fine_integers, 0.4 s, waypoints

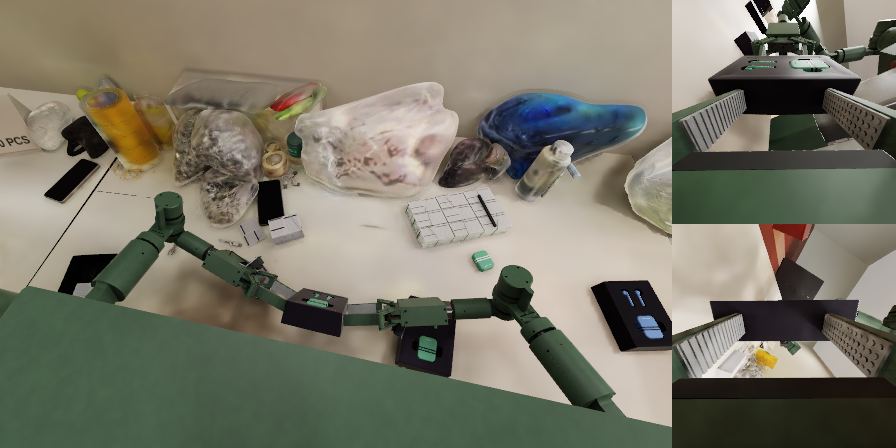R 322 37 113, -21 97 -14, -50 2 86, 85. L 325 157 113, -28 -95 -15, -50 1 86, 85. Base. Head 12 58. Camera 116 12 828, 52 11 -85, 20 -98 0
32161,3680,11284,-7869,20909,19211,8520,32467,15705,11293,15870,-6628,1666,8520,0,0,0,2092,10120

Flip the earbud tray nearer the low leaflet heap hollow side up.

32195,4111,11791,-3780,21346,20970,8520,32650,15606,11813,15758,-3477,857,8520,0,0,-7,2069,10109
